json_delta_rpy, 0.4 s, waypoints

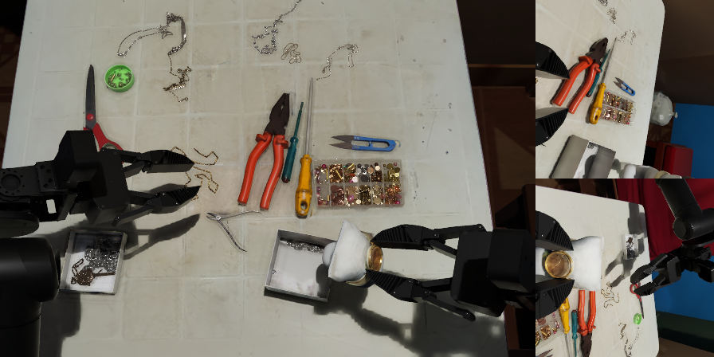R 262 -78 195, 19 85 -49, 98 -22 1, 33. L 383 181 126, 26 -81 -53, -95 -30 0, 33. Camera 155 12 877, 29 7 -95, 2 -100 -6

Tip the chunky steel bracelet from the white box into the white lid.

{"right": {"position": {"x": -0.1, "y": -59.9, "z": -3.3}, "rotation": {"roll": -0.6, "pitch": 0.0, "yaw": -0.6}, "grip": 0.00}, "left": {"position": {"x": -37.2, "y": -63.2, "z": -8.7}, "rotation": {"roll": -1.6, "pitch": -0.6, "yaw": -22.5}, "grip": 0.34}}
